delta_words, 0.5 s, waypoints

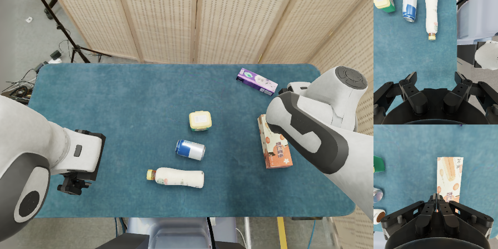R 336 684 243, -5 100 0, 100 5 5, 1. L -246 538 87, 0 100 -1, -9 -1 -100, 85. Camera 839, 1 93 36, 100 -1 0

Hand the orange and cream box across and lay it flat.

R right 2 down 48 near 5 tipaway 0 close 1
